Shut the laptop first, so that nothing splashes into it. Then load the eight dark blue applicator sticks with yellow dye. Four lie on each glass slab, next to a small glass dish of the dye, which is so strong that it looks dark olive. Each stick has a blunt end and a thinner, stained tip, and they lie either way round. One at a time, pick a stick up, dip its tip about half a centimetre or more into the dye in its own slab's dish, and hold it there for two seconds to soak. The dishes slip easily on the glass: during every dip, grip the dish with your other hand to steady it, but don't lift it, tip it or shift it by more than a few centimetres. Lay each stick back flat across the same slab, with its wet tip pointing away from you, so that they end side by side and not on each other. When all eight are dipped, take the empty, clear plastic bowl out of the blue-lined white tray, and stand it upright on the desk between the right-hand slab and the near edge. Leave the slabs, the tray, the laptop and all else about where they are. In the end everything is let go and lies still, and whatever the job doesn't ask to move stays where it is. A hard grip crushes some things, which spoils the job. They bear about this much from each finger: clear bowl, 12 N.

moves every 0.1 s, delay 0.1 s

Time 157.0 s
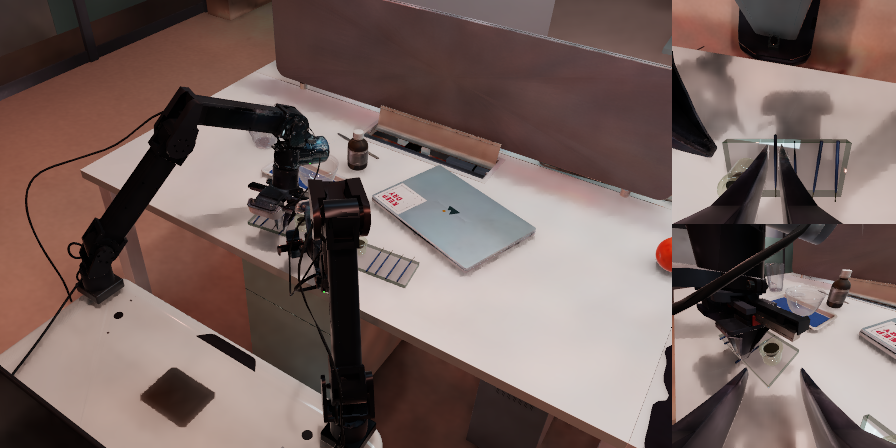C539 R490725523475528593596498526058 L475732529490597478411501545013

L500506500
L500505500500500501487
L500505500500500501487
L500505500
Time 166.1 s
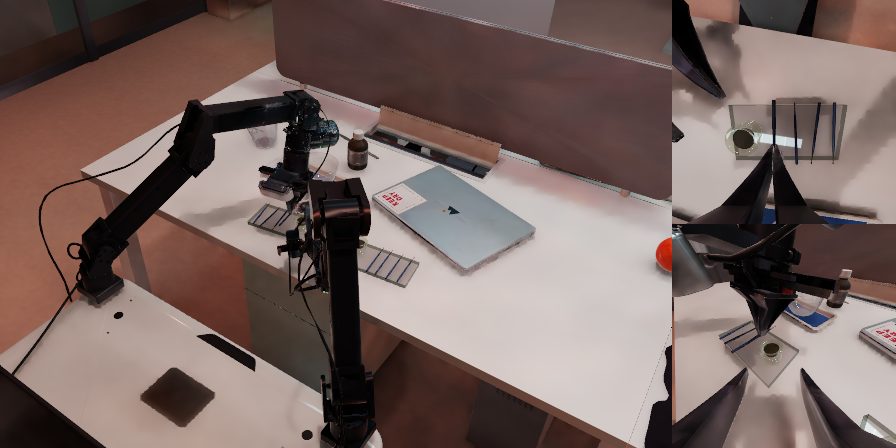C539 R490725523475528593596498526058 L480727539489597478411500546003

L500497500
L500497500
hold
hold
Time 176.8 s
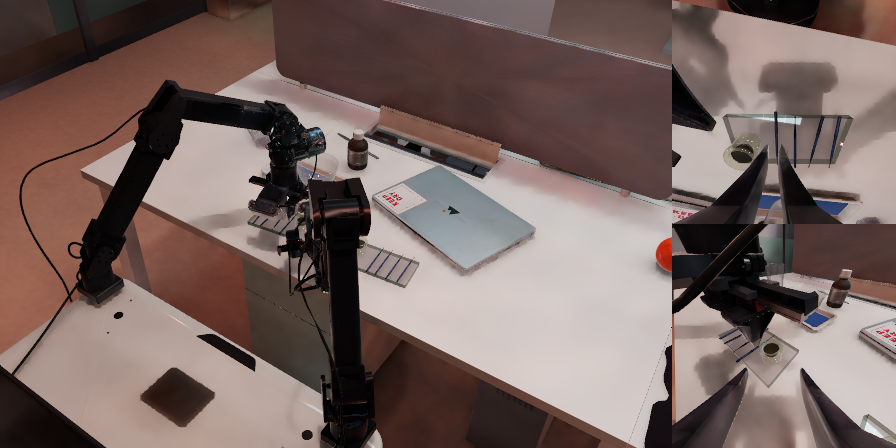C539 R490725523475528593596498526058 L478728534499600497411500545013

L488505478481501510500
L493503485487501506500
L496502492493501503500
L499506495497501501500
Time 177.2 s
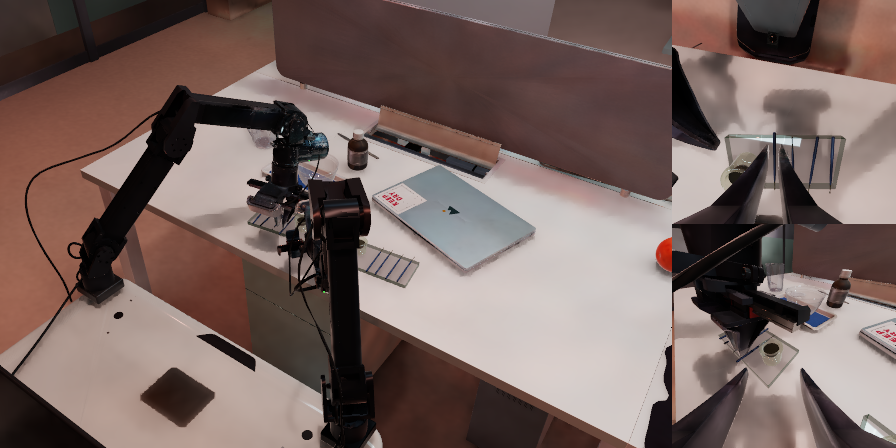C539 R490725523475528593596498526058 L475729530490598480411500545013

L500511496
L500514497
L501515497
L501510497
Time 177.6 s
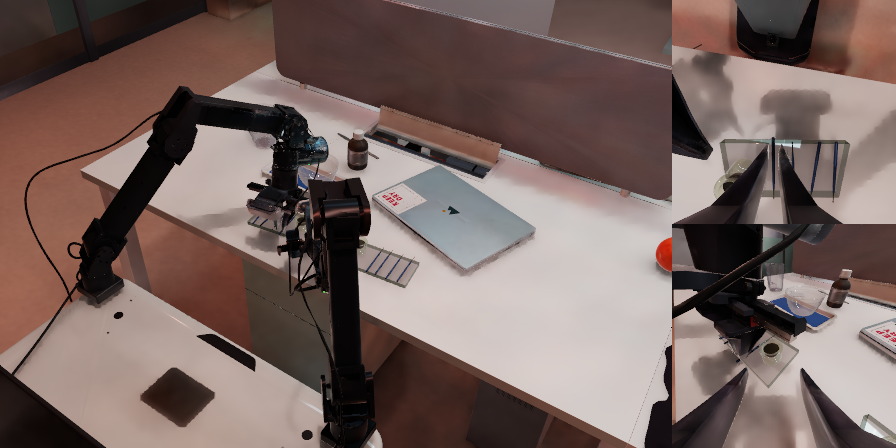C539 R490725523475528593596498526058 L475732529490597480411500545013

L500506497
L500505497498500500487
L500505497498500500487
L501505497
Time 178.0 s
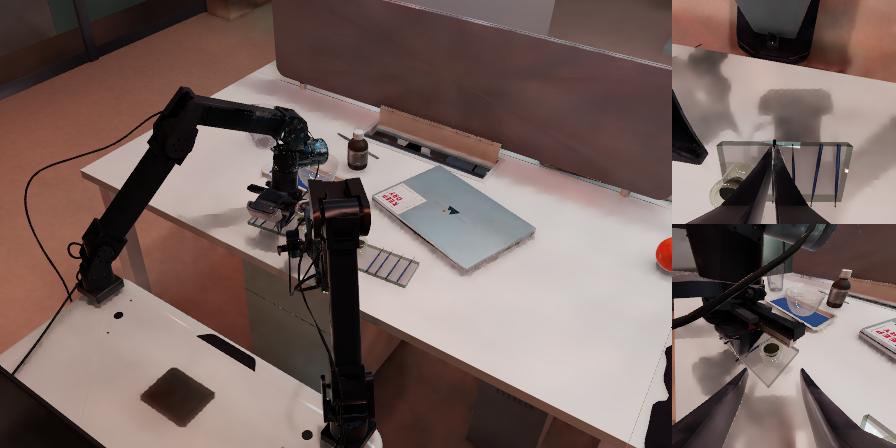C539 R490725523475528593596498526058 L475733529490597479411500545003

L501505497
L500505497
L501504497
L500504497
L500504497
L501496497
L500487497
L500479497
L499474498
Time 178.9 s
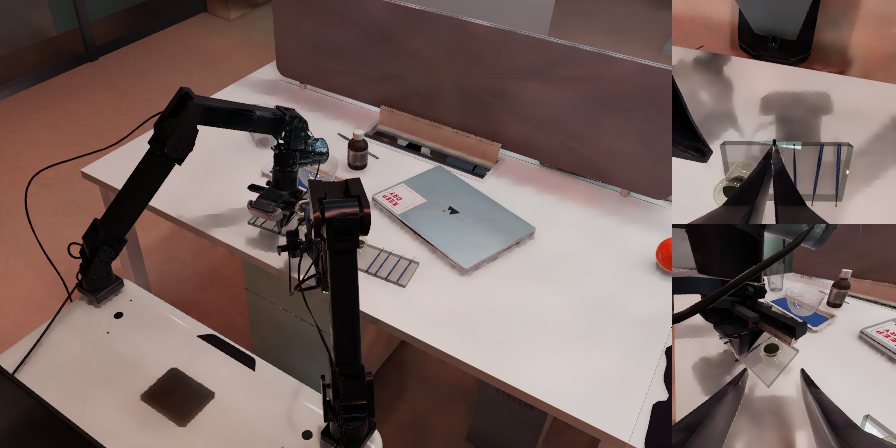C539 R490725523475528593596498526058 L475731529490597478411501545002

L499481499
L498488499
L499493499
L499493499
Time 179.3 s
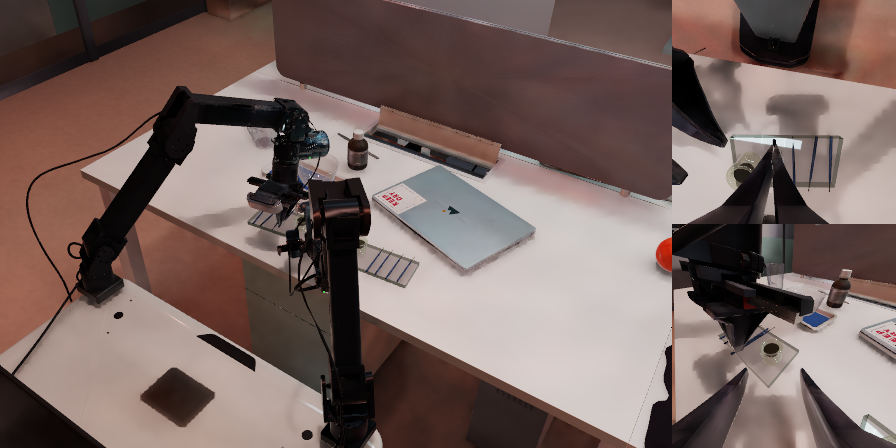C539 R490725523475528593596498526058 L475727529489597478411501545002

L499493499
L499493499
L500495500
L500497500
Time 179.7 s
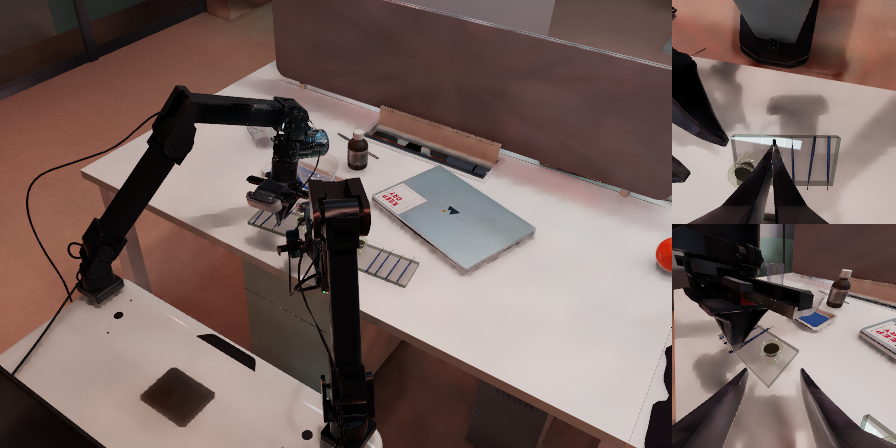C539 R490725523475528593596498526058 L475726529489597478411501545002

hold
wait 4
L500509501
L500518502
L501521503
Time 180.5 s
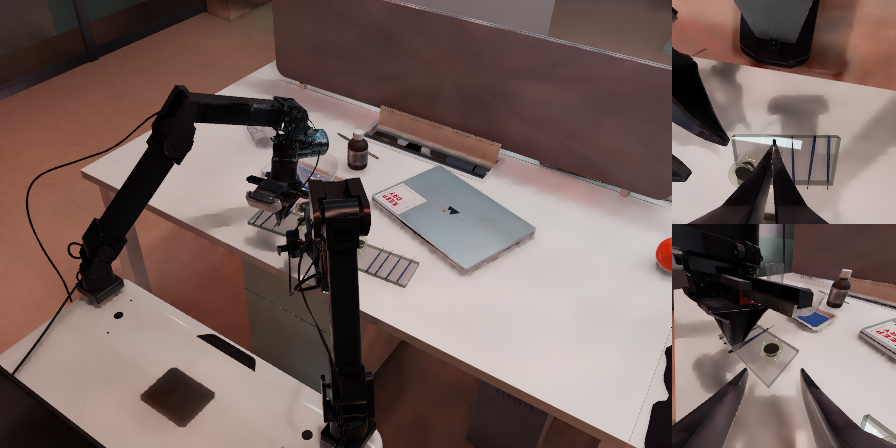C539 R490725523475528593596498526058 L475727529490597478411501545002

L501520502
L500514501
L500508501
L500505501500499501514
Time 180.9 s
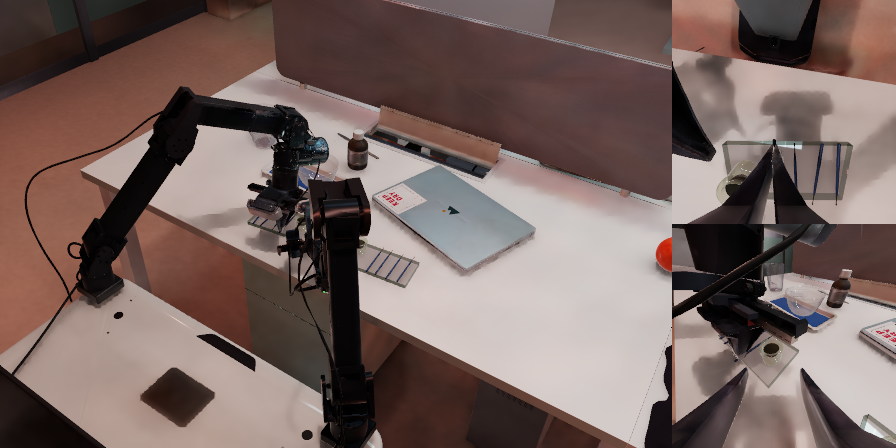C539 R490725523475528593596498526058 L475732529490597478411501545002

L499505501500499501513
L499505501500500501508
L499504501
L499504501
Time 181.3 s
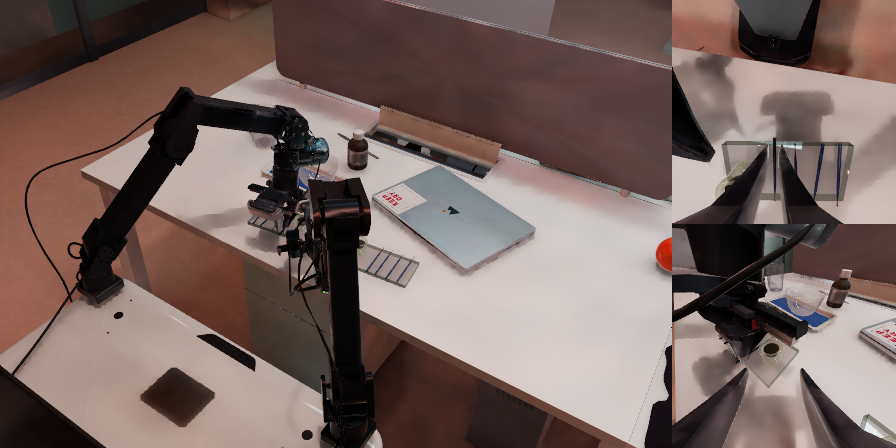C539 R490725523475528593596498526058 L475732529490597478411501545014

L500502501
L500492501
L500482501
L501483505506500498500
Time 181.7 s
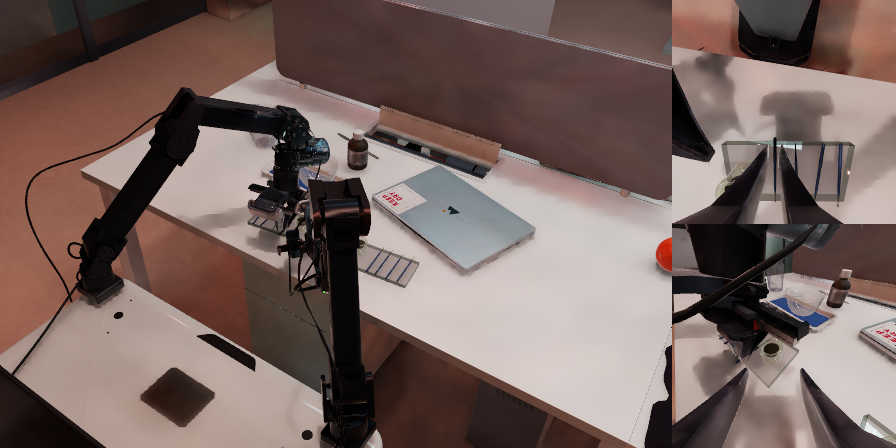C539 R490725523475528593596498526058 L476731529490597478411501545014

L502489509510500496500
L504494512512500494500
L505496508509500495500
L505498507508500496500
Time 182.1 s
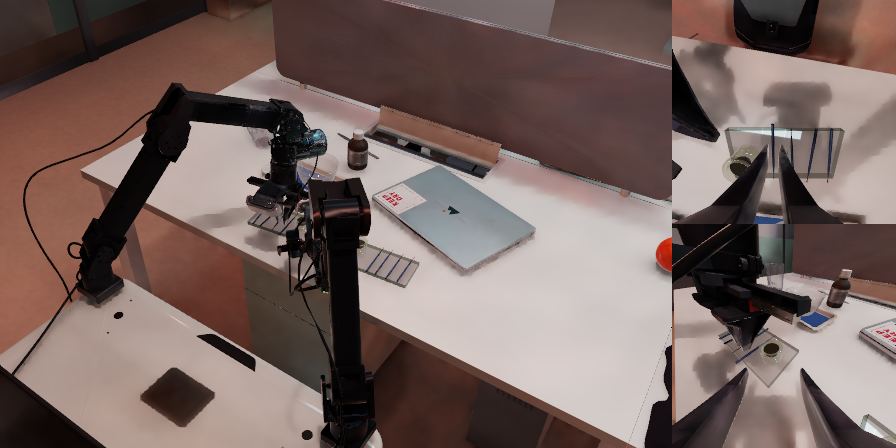C539 R490725523475528593596498526058 L476728532494599487411500545014

L505500507508500496500
L505500508509500496500
L506500509509499495500
L505499507507499496500
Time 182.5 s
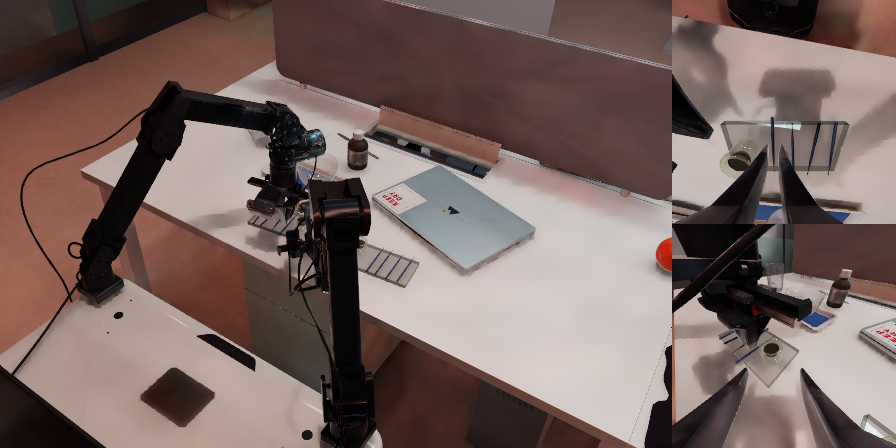C539 R490725523475528593596498526058 L477729534498600496411500546014

L503498505504500498500
L502497502
L501497501
L501497501
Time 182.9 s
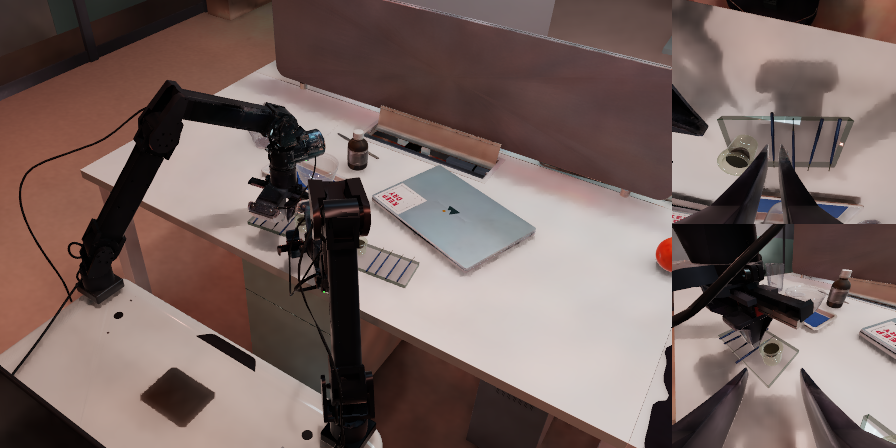C539 R490725523475528593596498526058 L478730535500600500411500545014

L501497501
L501497501
L501497501
hold
hold
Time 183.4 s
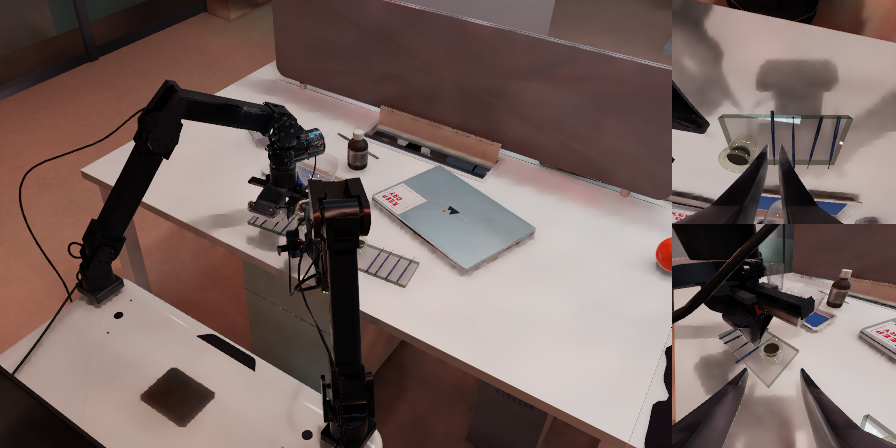C539 R490725523475528593596498526058 L478729535500600501411500545014

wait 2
L496496491492500504500
L492493481484501508500
L489499476480501510500
L487505477481501510500
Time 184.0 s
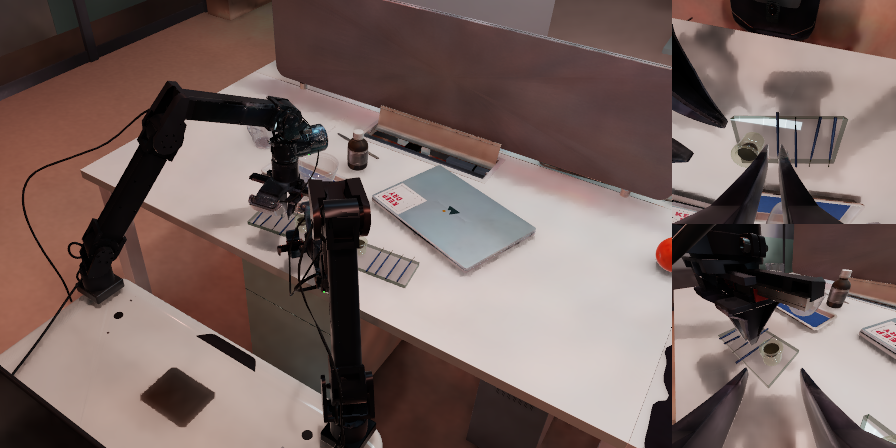C539 R490725523475528593596498526058 L478726532496600491411501546014

L492505486488501506500
L496503493494500503500
L498502497
L498503497
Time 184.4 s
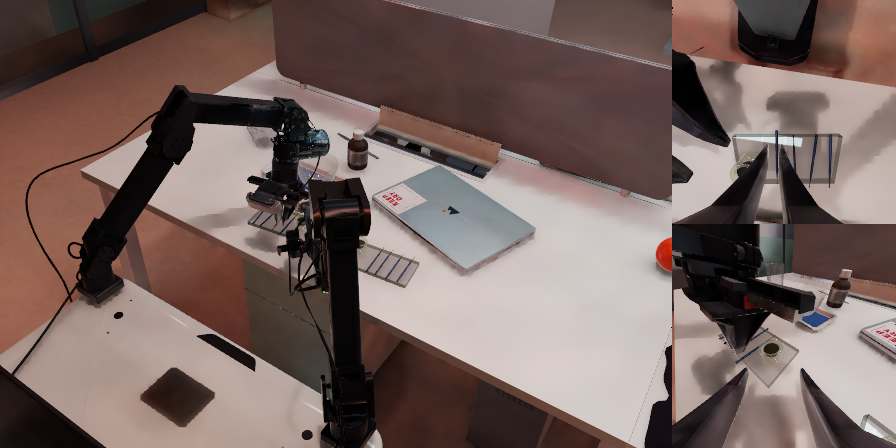C539 R490725523475528593596498526058 L475727529490597480411500546014

L498503497
L499503497
L499503498
L499502499
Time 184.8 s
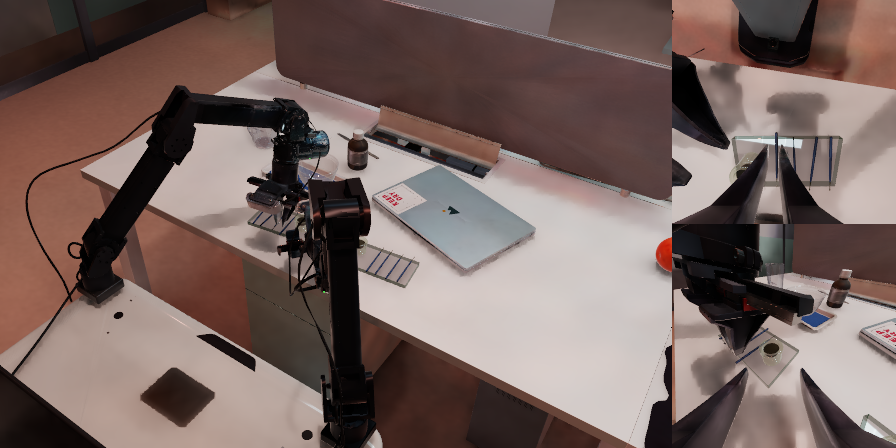C539 R490725523475528593596498526058 L475727528489597479411500546014

hold
hold
L502503506507500496500
L505506513514500492500
L510504519519500490500
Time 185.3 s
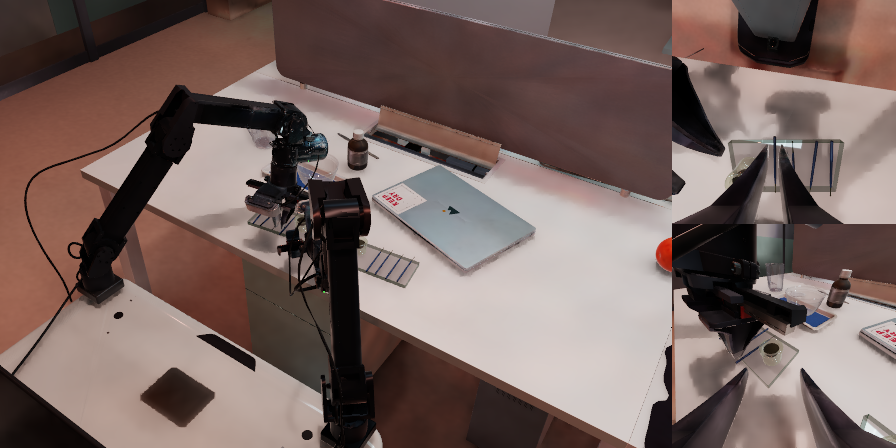C539 R490725523475528593596498526058 L474729528491598481411500546014

L512503520520500489500
L508501514514499493500
L506498509507499496500
L503502505503499498500
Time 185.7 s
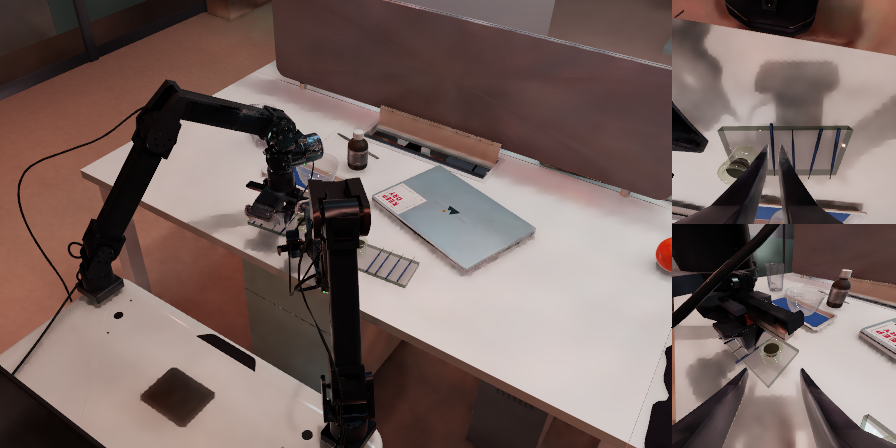C539 R490725523475528593596498526058 L476731533500600499412501547014

L502507503
L502509503
L502510503
L501508503
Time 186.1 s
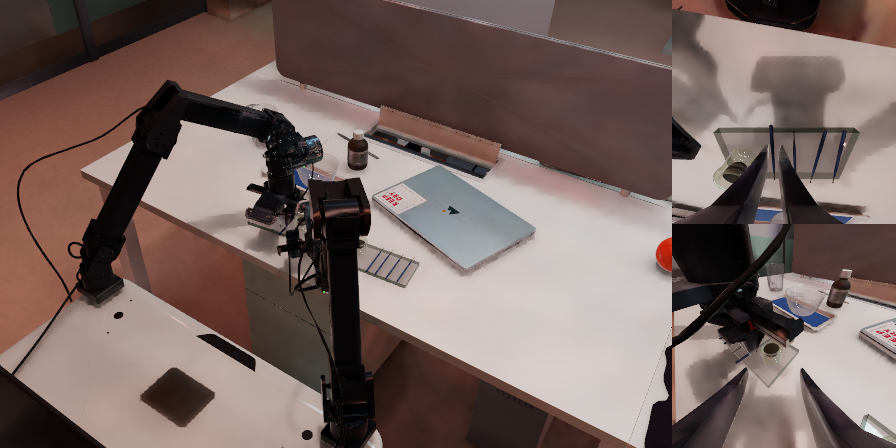C539 R490725523475528593596498526058 L477733533501600500412501547014

L501505503
L501505503502499500486
L501505502502499500486
L503505501
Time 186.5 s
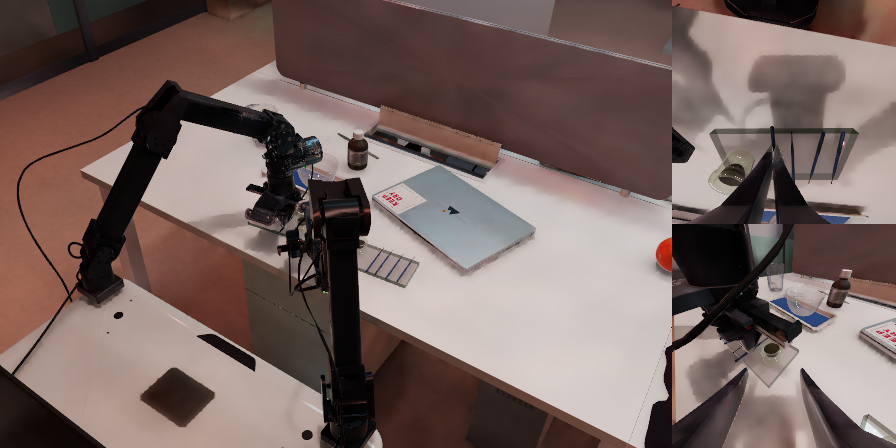C539 R490725523475528593596498526058 L476733533501600500411500546003

L502505501
L502505501
L502505501
L502505501
L502505501
L499494503
L496483504
R494507510 L483475510496495498498
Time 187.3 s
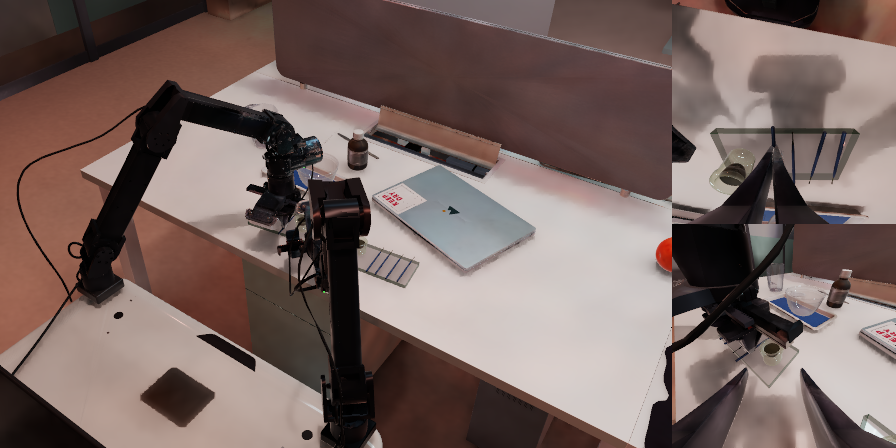C539 R490725523475528593596498526058 L476733533501600500411500546002

R489513519 L473469516491490495498
R488513521 L488468510479477490498
R491508520 L507470497470468486498
R494504518 L521470487464463483498
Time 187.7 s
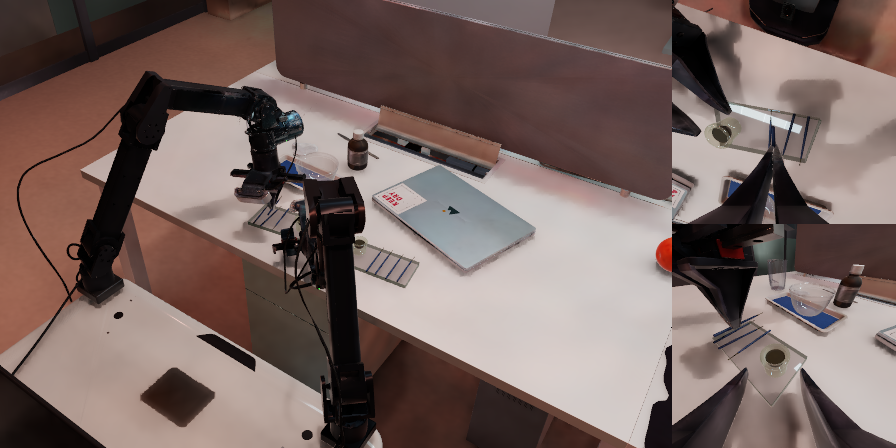C539 R487729530475527593596498527058 L471723539511598485404515525002

R494505516 L522472487462462484499
R497504509 L522476489463462484499
R499503503 L522479491464462484499
R500502501499500500469 L522481494467465485499
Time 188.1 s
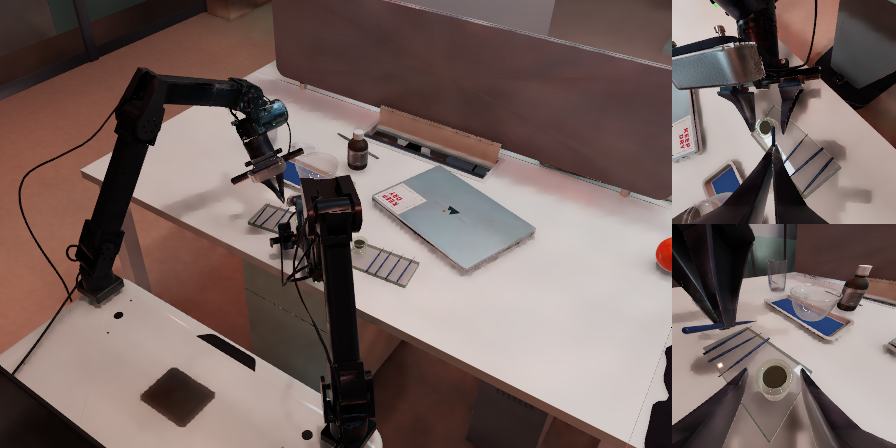C539 R485729535475527593596497527058 L477715535544578456411531467002

R500502500499500500469 L524481497470467484499
R500502500499500500481 L521485499475472486499
R500502500499500500493 L518486501479477488499
R500502500499500500493 L516486502483480489499
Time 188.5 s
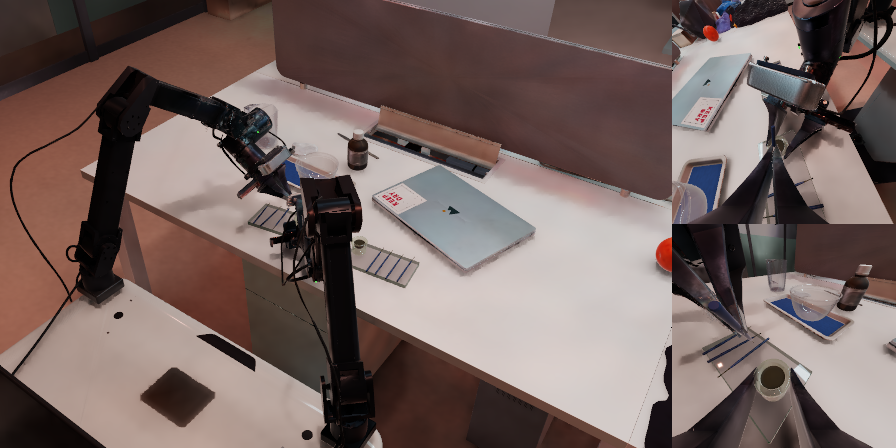C539 R485729535475527593596497527035 L482714533572554456438523425002

R500502500499500500493 L514487502485482490499
L514487502486484490499
L513487501486485490499
L513486501486485490499
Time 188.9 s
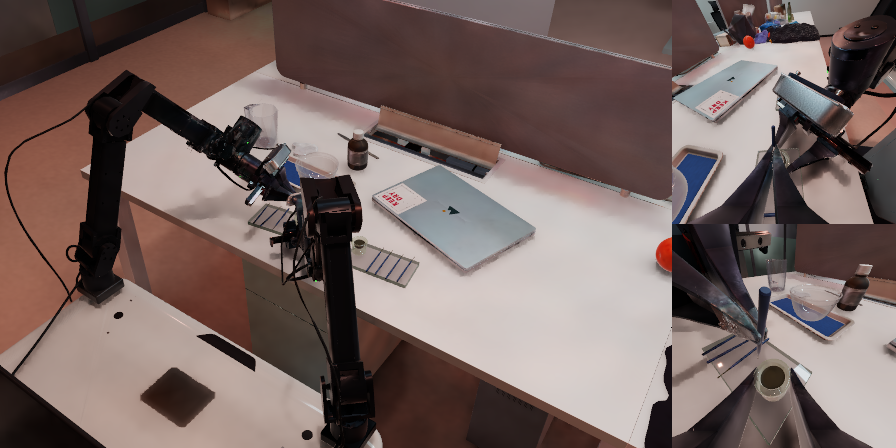C539 R485729535475528593596497527035 L486714532586539466459510409002

R500502499 L512486502487484490499
R498502499 L510487501493490492498
R496501498 L508488501498496495498
R495501498 L505490501501500497498
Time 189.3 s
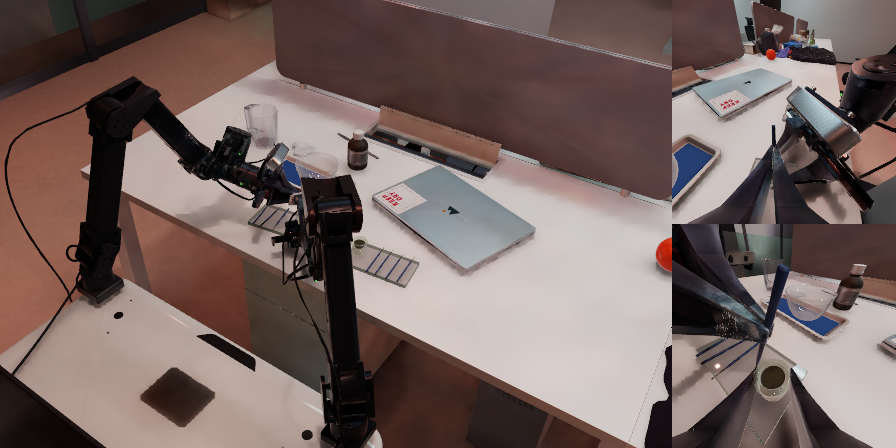C539 R486729535477528593597497525035 L488712532593528476475500403002

R498502499 L503494502
L502494503
L502494503
L502495502
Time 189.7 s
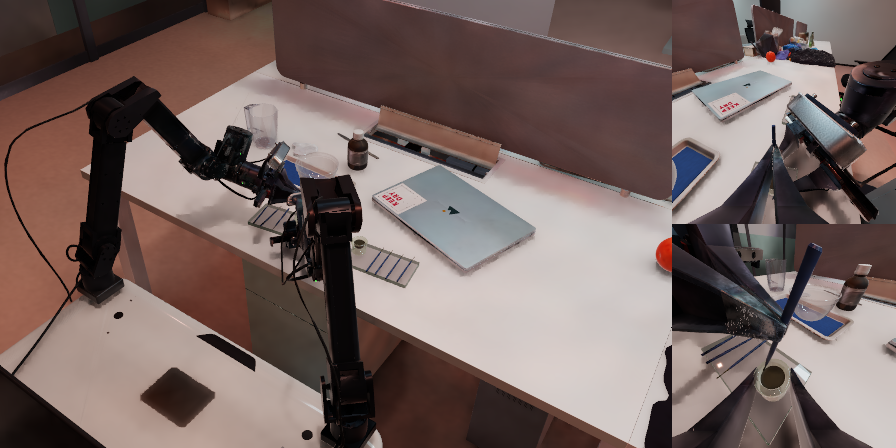C539 R485729535475528593596498526035 L489711532593527475475500403002

L501496501
L501497501
L501498501
hold
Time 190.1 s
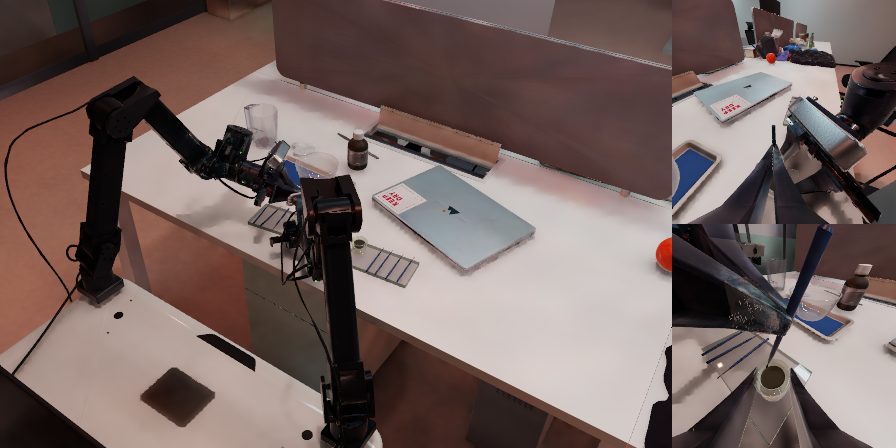C539 R485729535475528593596498526035 L489711533593527476475501403002

hold
hold
R500500500 L502506499
L504512498
L503516498
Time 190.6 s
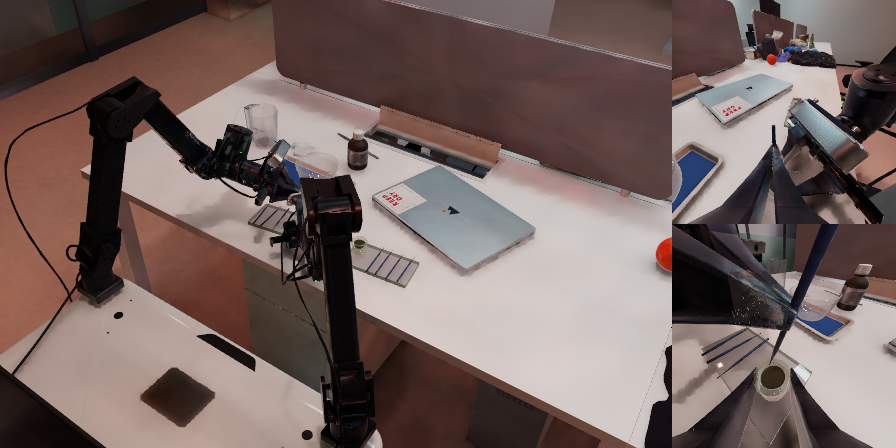C539 R485729535475528593596498526035 L490711533594526476475502403002

L501516498
L500514499
L499514499
L499510498
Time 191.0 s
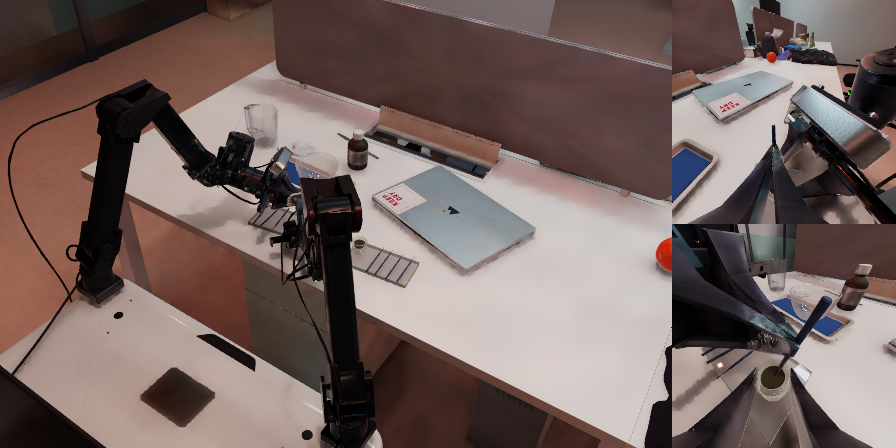C539 R485729535475528593596498526035 L490715533594526476475502403002

L499507498
L500505499
L500505499
L499505499
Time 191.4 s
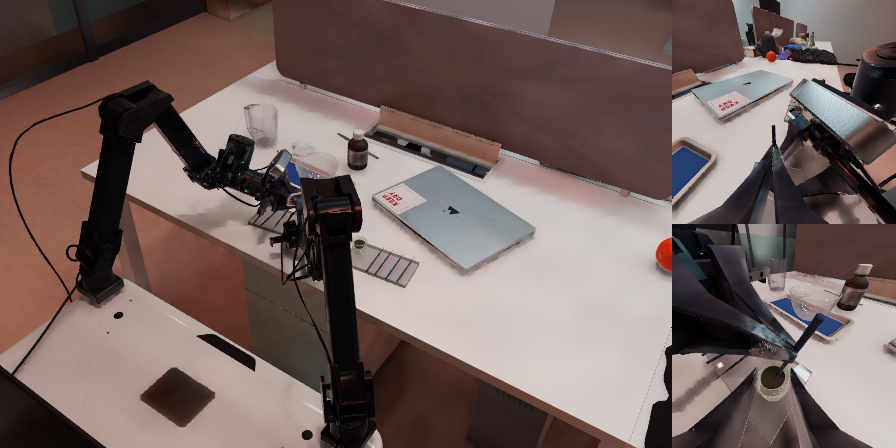C539 R485729535475528593596498526035 L490716532594526476475502403002

L499505499
L500504499
L500502499
hold
hold
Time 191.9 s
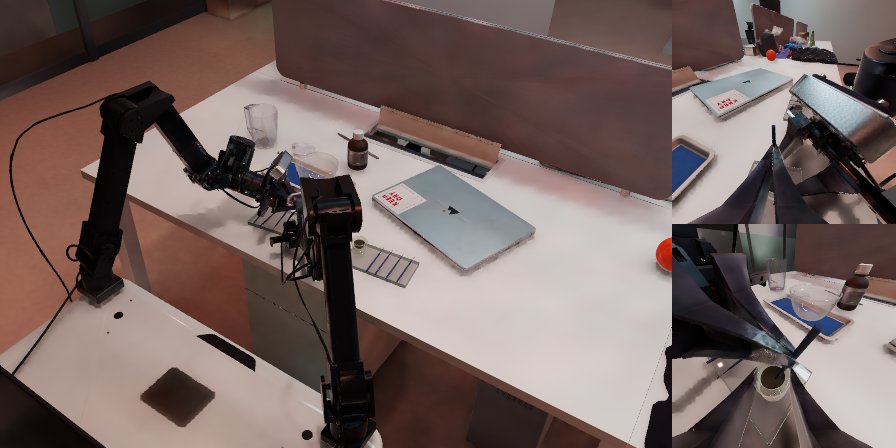C539 R485729535475528593596498526035 L490717532594526476475501403002

hold
hold
hold
hold
hold
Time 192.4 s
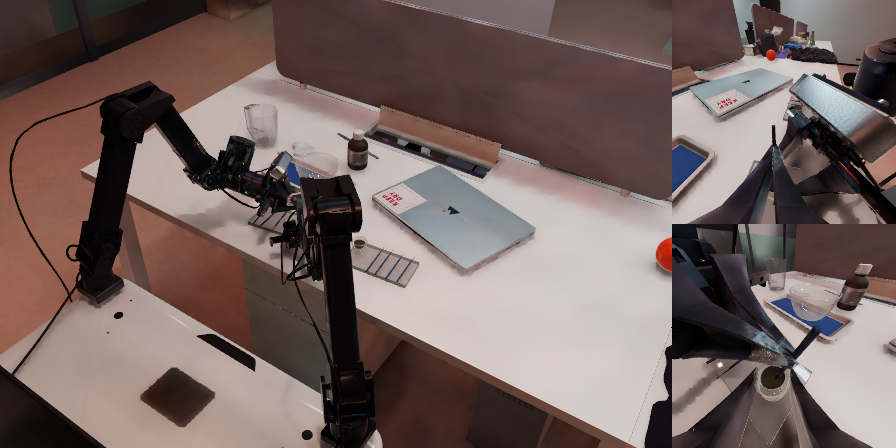C539 R485729535475528593596498526035 L490717532593526476475501403002

hold
hold
hold
hold
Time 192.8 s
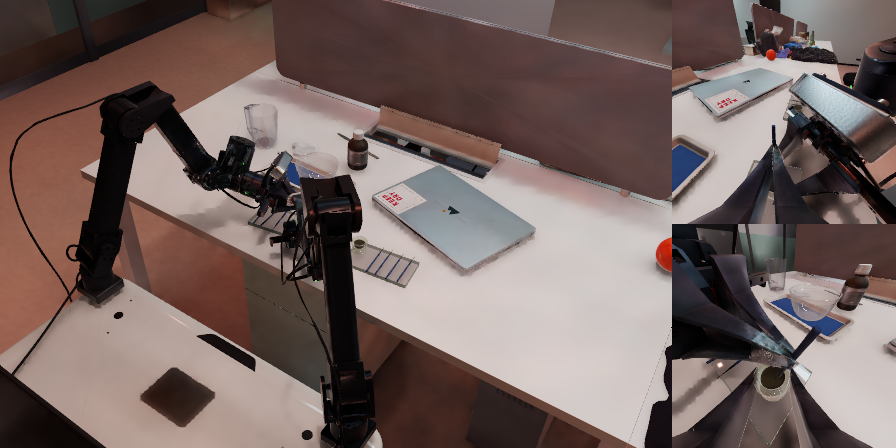C539 R485729535475528593596498526035 L490717532593526476475501403002

hold
hold
hold
hold
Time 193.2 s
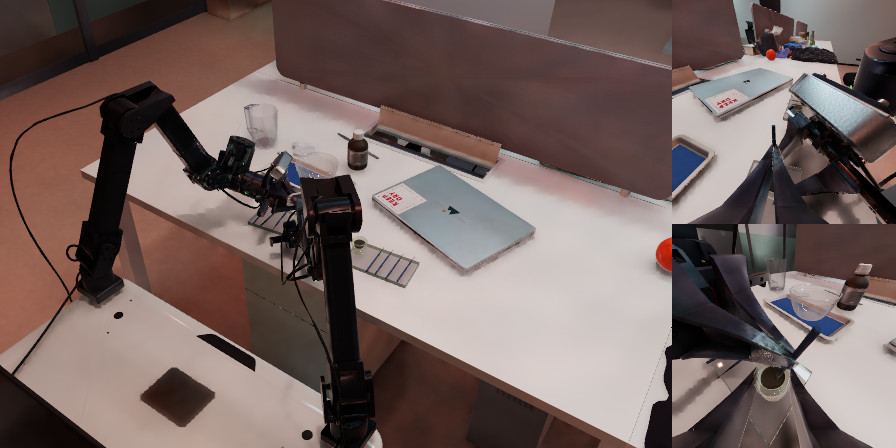C539 R485729535475528593596498526035 L490717532593526476475501403002

hold
hold
hold
hold
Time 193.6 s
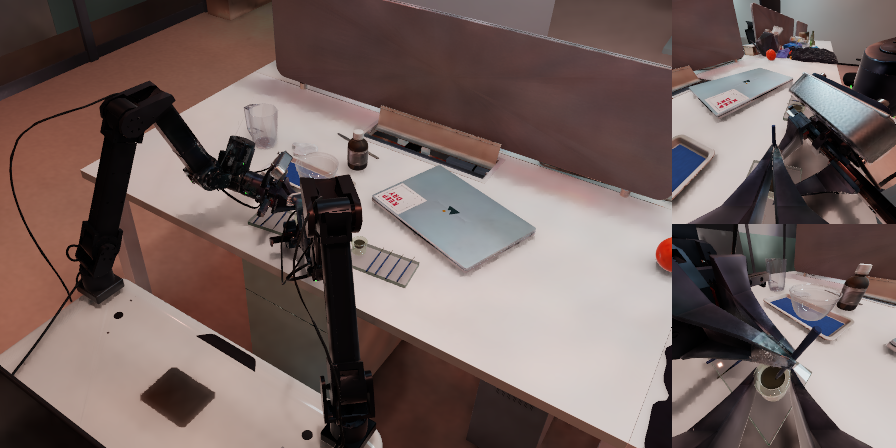C539 R485729535475528593596498526035 L490717532593526476475501403002

hold
hold
L500487500
L499475500
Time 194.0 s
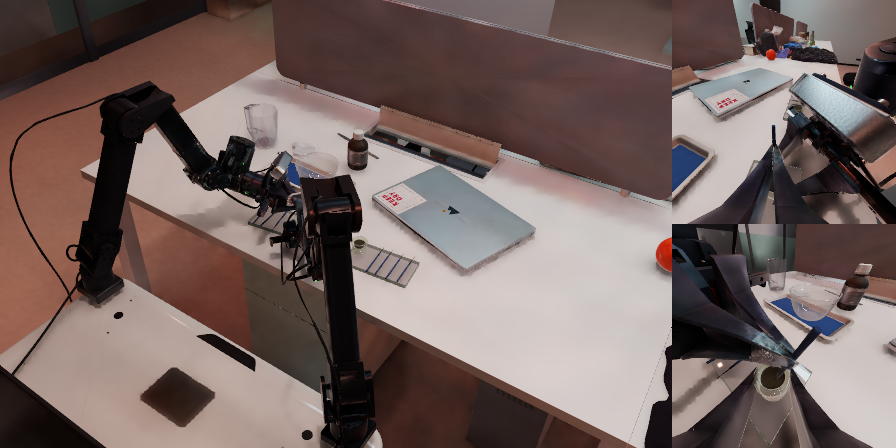C539 R485729535475528593596498526035 L490717532593527476475501403002

L496479502506506502498
L493491503511512505498
L488503501513516507498
L487506499513517507498
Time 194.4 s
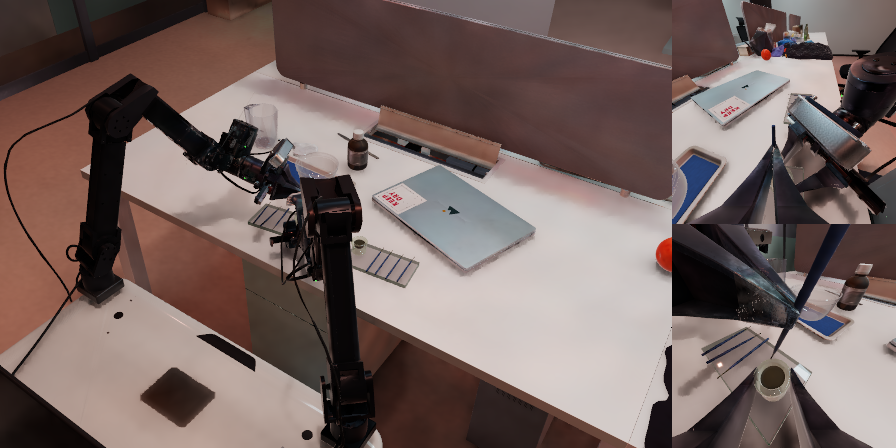C539 R485729535475528593596498526035 L489710533590533471467508406002

R500500501501500500522 L487506498514517506499
R500500500500500500522 L487507497513517506498
R500496502502500501514 L486507498514519506498
R499487505505500501500 L485507500515519507498
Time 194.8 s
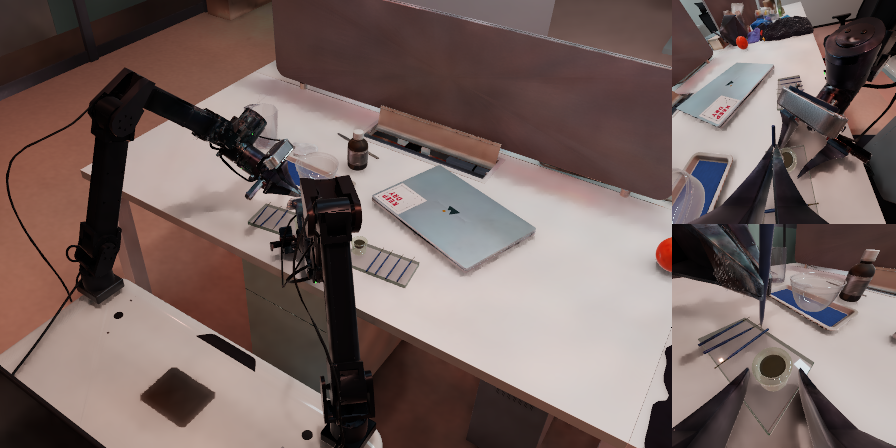C539 R485733534476532592596498526054 L485711534580546461448521417002

R503484491505500501500 L482510501519523510498
R507483476503500501500 L480512502523526511499
R510481467 L477514501527531513498
R510479466 L476516502529534515498
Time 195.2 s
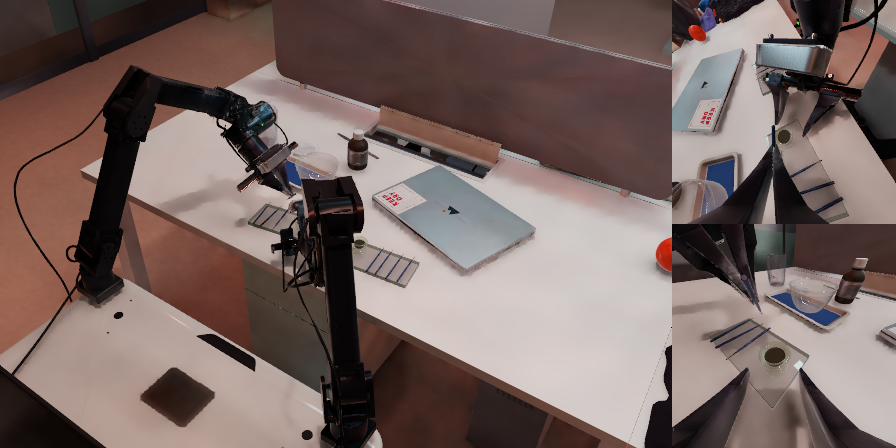C539 R487729528476530592597498526055 L480714537561566456424532443002

R505485480 L477518501531537516498
R501492494 L477519502532538517498
R500497500 L479520503533538517498
R500497500 L480521505533538517498
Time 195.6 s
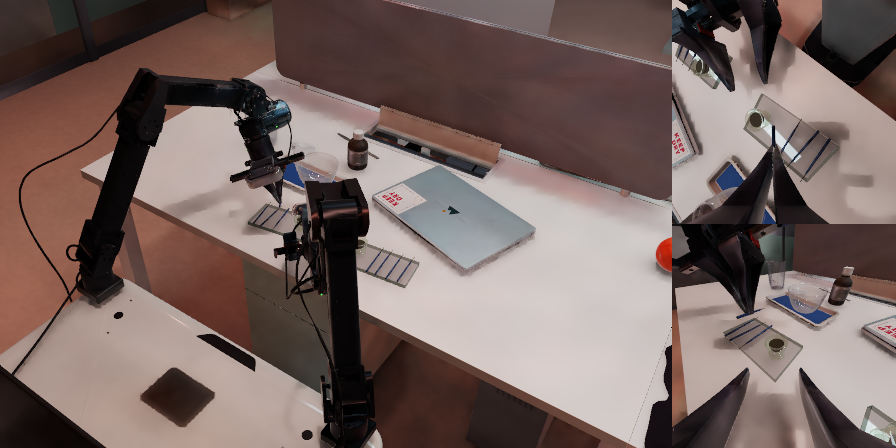C539 R489725521476529593597498526055 L474720538527591470404528497002

R500497500 L488520503529534515498
R500497500 L496518502526529513499
R500497501 L511516496515517507499
R500498501 L522515491506507503498
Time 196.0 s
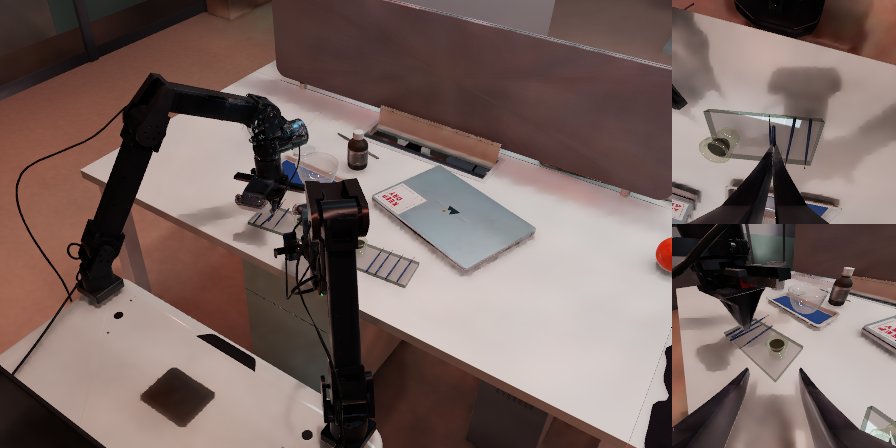C539 R489725521475528593597498526055 L471727537503600498409503542002

L518516492
L508516496
L502509498
L499505500
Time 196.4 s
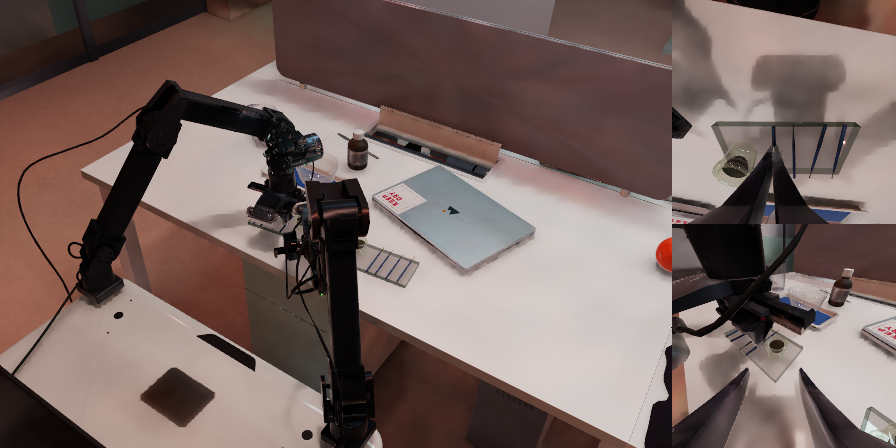C539 R489725521475528593596498526055 L477732535502600501411501546002

L498503500500499501514
L498503500500499501512
L498503500500500502508
L497503499
